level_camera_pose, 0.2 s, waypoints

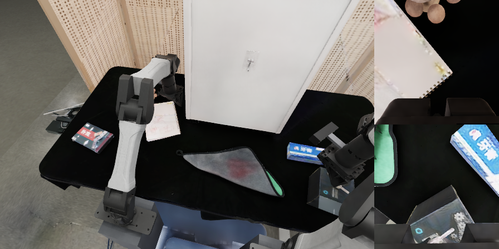R 455 605 246, -8 99 6, 83 4 55, 17. L -39 685 661, 4 98 18, 47 -18 86, 0. Camera 725, -1 78 62, 100 1 0
R614651312492599506583504555017 L490671415504598518547482586000

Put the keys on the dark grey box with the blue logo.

R616651312491599509582502557000 L490672416503598518547483587000
